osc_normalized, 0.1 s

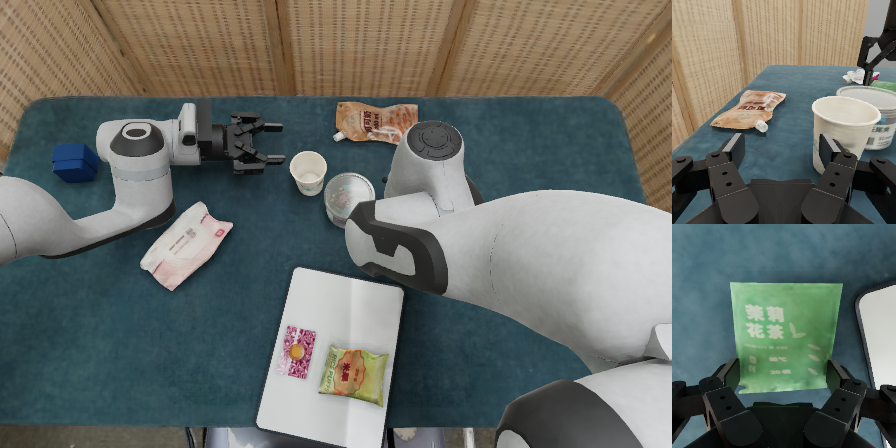R 524 -153 58, 0 0 -100, -87 49 0, 76. L 709 90 71, 14 -97 -21, -99 -15 0, 66. Camera 218 -29 865, 37 0 -93, 2 -100 1

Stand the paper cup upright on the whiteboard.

[0.000, 0.000, 0.000, 0.000, 0.000, 0.000, -0.55, -0.061, 0.028, -0.006, -0.008, -0.002, -0.163, -0.99]
